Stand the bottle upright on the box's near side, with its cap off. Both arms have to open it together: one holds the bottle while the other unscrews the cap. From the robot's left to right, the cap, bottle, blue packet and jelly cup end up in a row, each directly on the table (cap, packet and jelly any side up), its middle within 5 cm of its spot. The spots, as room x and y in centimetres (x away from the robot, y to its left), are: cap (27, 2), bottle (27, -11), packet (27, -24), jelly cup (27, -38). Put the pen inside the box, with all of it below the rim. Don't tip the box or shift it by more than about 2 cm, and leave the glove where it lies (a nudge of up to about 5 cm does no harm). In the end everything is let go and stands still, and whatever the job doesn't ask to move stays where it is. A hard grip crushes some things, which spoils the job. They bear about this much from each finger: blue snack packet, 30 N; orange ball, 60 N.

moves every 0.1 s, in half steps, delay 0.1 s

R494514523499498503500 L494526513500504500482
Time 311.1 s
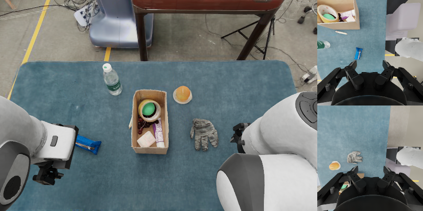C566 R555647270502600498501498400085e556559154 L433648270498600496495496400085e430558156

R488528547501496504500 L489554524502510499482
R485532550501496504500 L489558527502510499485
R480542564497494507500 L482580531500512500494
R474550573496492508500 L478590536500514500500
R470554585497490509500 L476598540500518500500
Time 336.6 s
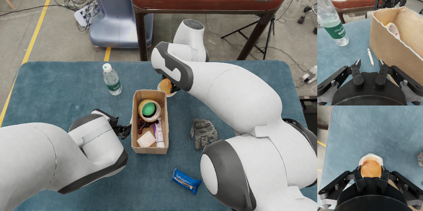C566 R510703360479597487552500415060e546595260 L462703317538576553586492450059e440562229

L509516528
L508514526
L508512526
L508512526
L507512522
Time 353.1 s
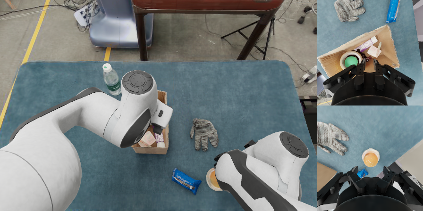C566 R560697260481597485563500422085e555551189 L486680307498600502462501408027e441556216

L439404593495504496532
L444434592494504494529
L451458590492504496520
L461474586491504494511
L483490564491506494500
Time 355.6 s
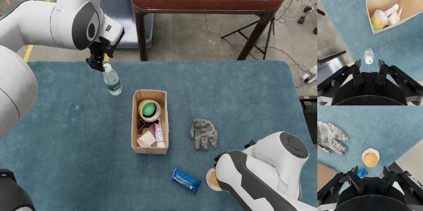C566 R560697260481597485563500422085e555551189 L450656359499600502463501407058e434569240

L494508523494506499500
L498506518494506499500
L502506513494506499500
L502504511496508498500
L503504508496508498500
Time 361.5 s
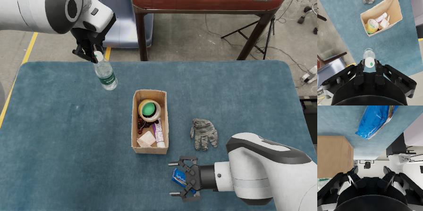C566 R508687258407537498502500400085e558554211 L449635349500600501459501409031e434562230

L504452404498502501490
L505458399
L505462389
L504466404
L506468400501504502490
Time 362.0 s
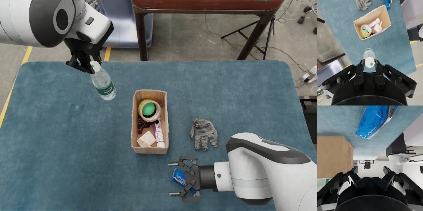C566 R508687258407537498502500400085e558554211 L450629335500600499458500409031e434556216

L509470398
L512470391
L512472409
L516472408
L522470406
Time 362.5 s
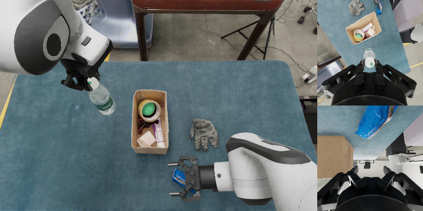C566 R508687258407537498502500400085e558554211 L452627318500600499457499410031e434552200

L528470400503502501490
L525472414
L530472411
L535470408
L540470401
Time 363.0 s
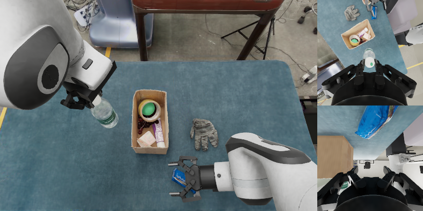C566 R508687258407537498502500400085e558554211 L456625305500600499454500411031e434551188

L536470416
L540470416501498502490
L545470415
L553470410
L545470423
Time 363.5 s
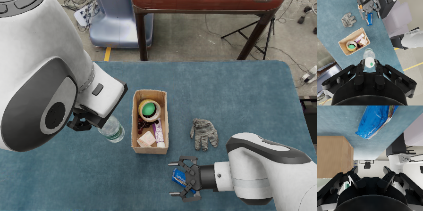C566 R508687258407537498502500400085e558554211 L463623291501600499453500412031e433552176

L547470423
L552470423
L560472420
L550474431501496502490
L552482430
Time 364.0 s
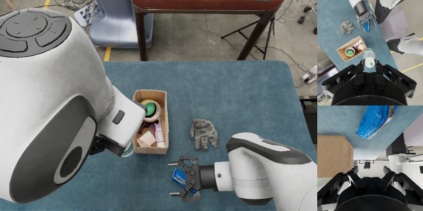C566 R508687258407537498502500400085e558554211 L473621279501600499453500412031e433554166

L554490429
L561496422501496502490
L550496434
L546510436
L542526441501498502490
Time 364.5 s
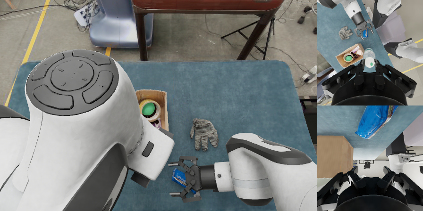C566 R508687258407537498502500400085e558554211 L484622268500600499452499412031e432557160

L545540441
L538534456
L533544466506496498490
L528554474506496498490
L525566476506496498490
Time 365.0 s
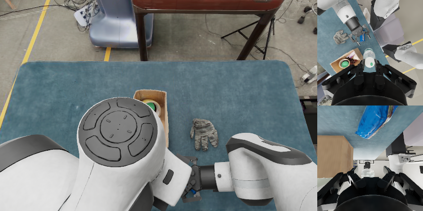C566 R508687258407537498502500400085e558554211 L490632259500600497451497413031e431558157

L520554480506496498490
L518558483504496499490
L516562492506496498490
L517572493506496498490
L517560496
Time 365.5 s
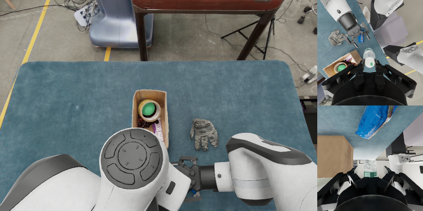C566 R508687258407537498502500400085e558554211 L492646257500600498451498413031e431558157

L517556496
L519548500
L522540500
L522534500
L522526500
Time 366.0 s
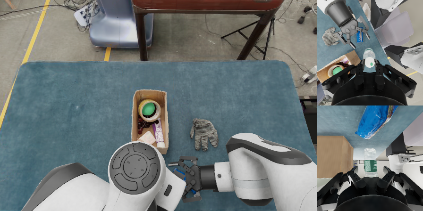C566 R508687258407538498502500400085e558554211 L491660256500600499451499413031e433557159

L522516500
L522510500
L523508499
L523508499
L523510499
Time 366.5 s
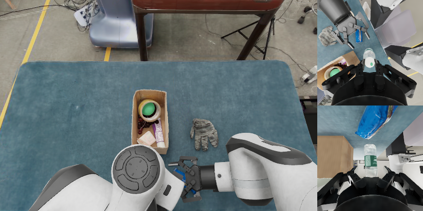C566 R508687258407538498502500400085e558554211 L491664256500600499451499413031e434556162

L523510499
L522506500
L522502500
L521504498
L521504498
L521504498
L521504498
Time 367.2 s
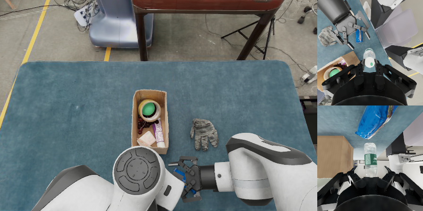C566 R508687258407538498502500400085e558554211 L491665256500600500451500413031e434556162

L519504500
L514502500
L510502501
L508502502
L508502502
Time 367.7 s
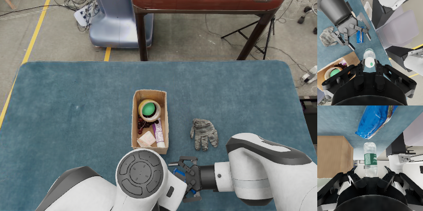C566 R508687258407538498502500400085e557554211 L493665256500600501452501412031e434556162

R471504500 L507502500
R446508498 L507502500
R444508499 L507502500
R437510496 L507502500
R441512498 L507502500
R445512500 L507502500
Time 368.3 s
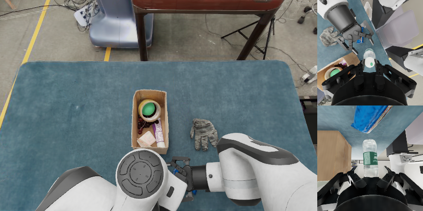C566 R500688258407538497503500400085e555554211 L493665256500600501452501412031e434556163

R451514499 L507502500
R460514500 L507502500
R465514502 L507502500
R469514501 L507502500
R471516503 L507502500
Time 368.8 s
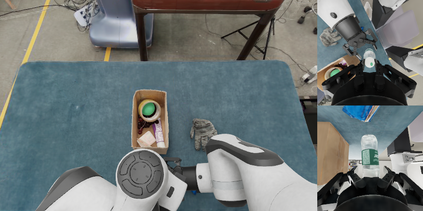C566 R493688257408538497503500400085e553554211 L493665256500600501452501412031e434556163

R471516503 L507502500
R471516503 L507502500
R474516505 L507502500
R480514506501502502460 L506502501
R486514507501502502460 L506502501
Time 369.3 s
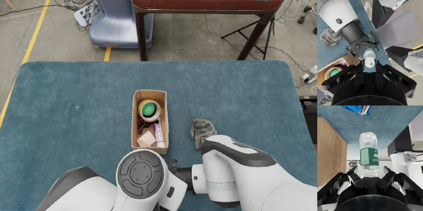C566 R490688257408538498502499400083e552554211 L493665256500600501452501412031e434556163

R488512508501500502460 L506502501
R488512508501500502460 L506502501
R487512506501500502460 L506502501
R487512502501498502460 L507502500
R485512503501498502460 L507500500
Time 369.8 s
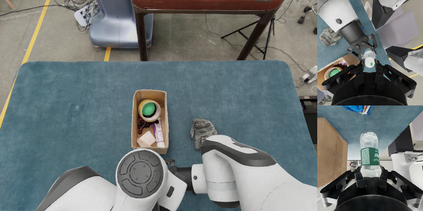C566 R490688257408538499501499400054e552554211 L493666256500600501452501412031e434556163

R485512503501498502460 L507500500
R485512503501498502460 L507500500498474501490
R485512503 L507500500498446501490
R485512503 L507500500497406499490
R485512503 L507500500497374499490
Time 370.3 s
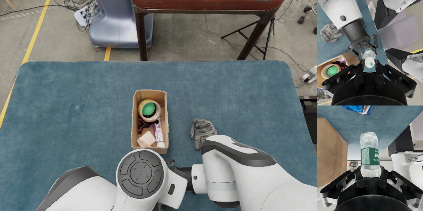C566 R490688257408538499501499400054e552554211 L493666256500600501466501406031e434556162

R485512503 L507500500497356499490
R485512503 L506500498497348499490
R485512503 L506500498496346498490
R484512501 L505502497496346498490
R484512501 L505502497496346498490
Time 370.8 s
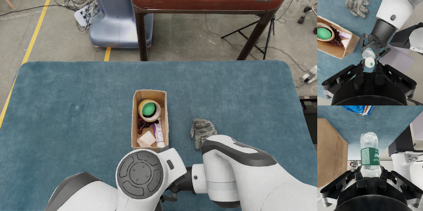C566 R490688257408538499501499400054e552554211 L493666257501600501555501416031e441559157

R484512501 L505502497496344498490
R484512501 L504504495496344498490
R484512501 L504508495496342498490
R484512501 L506514494494388499490
R483512499 L506514494496436501490
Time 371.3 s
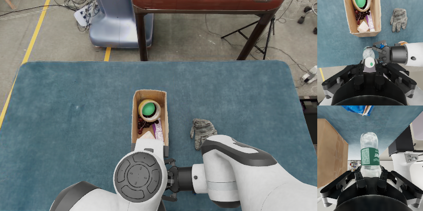C566 R490688258408538499501499400054e552554211 L493664257502600503600498499031e449564150

R483512499 L506514494494470499490
R483512499 L506514494494486499490
R483512499 L506514494493492500490
R483512499 L506514494493496500490
R483512499 L506514494493496500490
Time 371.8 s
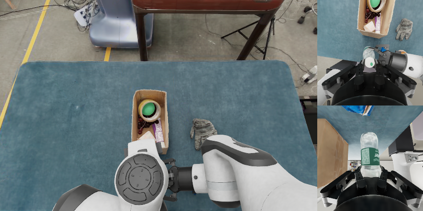C566 R490688258408538499501499400054e552554211 L493664257501600504598498518031e451566147

R483512499 L506514494493496500490
R483512499 L506486494493498500490
R483512499 L506458494493498500490
R483512499 L487438494493496500490
R484512498 L469420497494494502490
R484514498501498502532 L438436498493492504490
R486514500501498502532 L411462499493490507490
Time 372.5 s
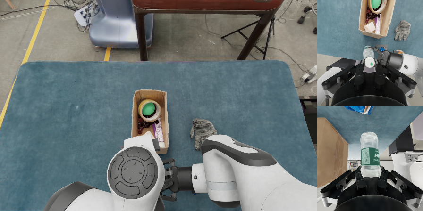C566 R490688258407538499501500400054e552555211 L492658257503600502598496521031e451566147

R486514500501498502532 L392486497492490510490
R489512502501498502524 L405498493492494510490
R496506508501500502516 L405516491492494510490
R501502509501500502507 L404528489492492510490
R503498508 L398538491492492510490
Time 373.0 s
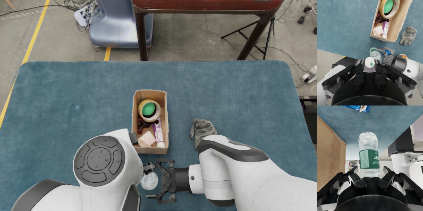C566 R488690257407537498502500400085e551556214 L480658259502600500596498529031e452567145

R503494505 L413528492494494509490
R520486501 L426542496496494508490
R536480500 L438556498496494508490
R551472497 L442572500494492509490
R546470496 L456562498494496506490
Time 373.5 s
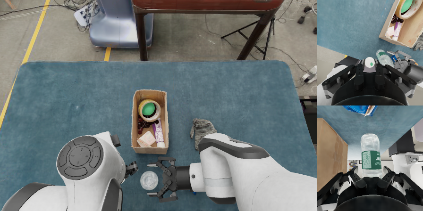C566 R490691258407538498502500400085e552556215 L468667258499600497593502536031e454567148

R555458492 L467570498493494504490
R562450488 L478576500492492503490
R573444483 L482588498492490503490
R560450482 L486572497492490503490e524478568
R553452479 L489576498491490501490e520474581
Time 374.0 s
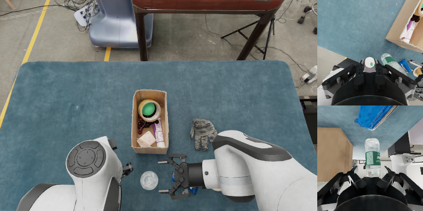C566 R500687261408538498503502400085e555555212 L463681258496600495591506540031e456562157

R545456477 L492580498491488501490
R546456475 L493590500491488501490
R537462476 L496572498493490500490
R523468477 L498578497492490498490
R512476478 L498582497492488498490
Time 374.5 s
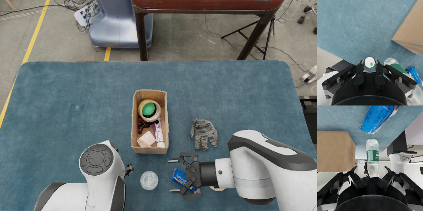C566 R508683261407538499502502400085e557553206 L462695258494600493589508546031e458558173

R505480475 L496576498490490499490
R503482476 L498574497489492498490
R503482476 L500570500491494497490
R503482476 L504564499491496494490
R504482481 L510558501493496490490e489510603
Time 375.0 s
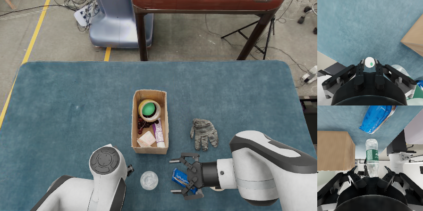C566 R509682260407537498502501400085e558553204 L460709258491599491586512550031e453555195

R504486488 L508538502494498492490e507512562
R503490493 L501526504e522512533
R502496499 L491520501e528510520
L483514499495504503490
L478510500495504503521
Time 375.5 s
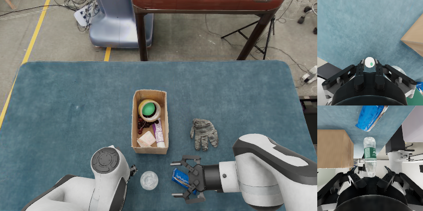C566 R509680258407537498502500400085e557552200 L464713258497599490585508552031e450555206

R499504503 L477506501496504505521
R499504503 L477506501496504505521
R499504503 L477506501496504505515
R499504503 L479506502496504505506
R499504503 L486504500495504503500
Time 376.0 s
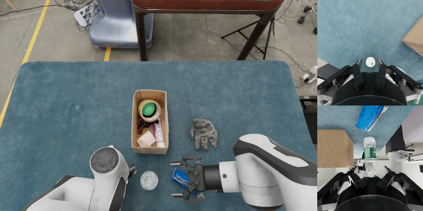C566 R509679258407537498502500400085e557552200 L462714259496599490585508551052e451556206

R499504503 L493502497
R499504503
R499504503 L503500498
R499504503 L503500498
R499502503
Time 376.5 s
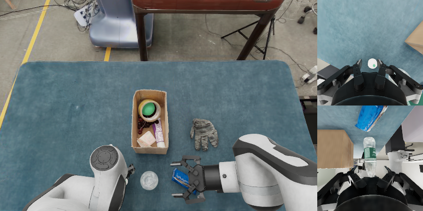C566 R509680257407537498502500400085e557552200 L461715258495599488586510550052e452556207

R501502504
R501500504
hold
L501474502
L502472499
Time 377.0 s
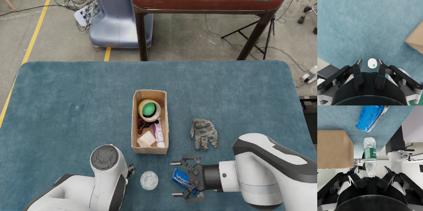C566 R509680258407537498502500400085e558552201 L461714259495599488586511550052e451556207

L507450496e484484432
L518442483498494494500e516490394
L520448480499494491500e545496386
L514436488502494492500e582502352
L508428497506494494500e612508328
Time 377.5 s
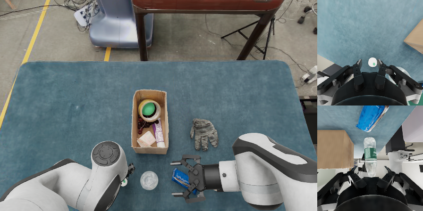C566 R509680258407537498502500400085e558552201 L461711258493599485587513548052e441554208

L501424502508496497500e634512311
L495424503509496499500e651516304
L491430504510496501500e667522303
L488438503510496501500e683528309
L490452499508496502500e698534321
